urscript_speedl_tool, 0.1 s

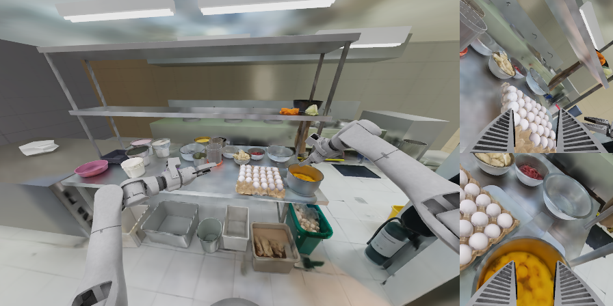R 448 403 665, -1 75 66, 82 -38 44, 55. L -103 383 572, 69 19 70, 55 -77 -33, 60. Base. Camera 631, 0 46 89, 100 0 0

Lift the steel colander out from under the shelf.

speedl(in_tool([0.000, 0.000, 0.000, 0.00, 0.00, 0.00]), a=5) # right
rq_move(140) # right
speedl(in_tool([0.000, 0.000, 0.000, 0.00, 0.00, 0.00]), a=5) # left
rq_move(127) # left
set_base([0.050, -0.006, 0.03])
